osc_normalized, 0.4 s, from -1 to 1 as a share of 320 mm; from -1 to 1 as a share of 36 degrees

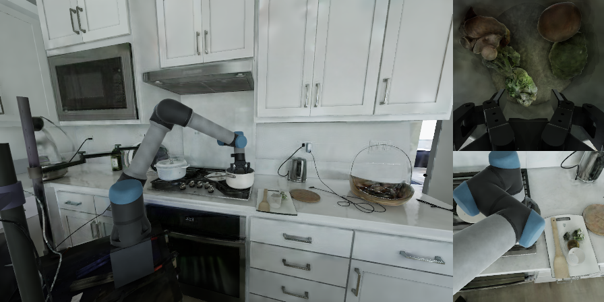R 646 92 126, -6 -20 -98, 95 -31 0, 60. Camera 64 -729 465, 49 86 -16, 87 -50 -1

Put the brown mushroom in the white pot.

[0.023, -0.039, 0.367, 0.083, -0.043, -0.214, -0.42]
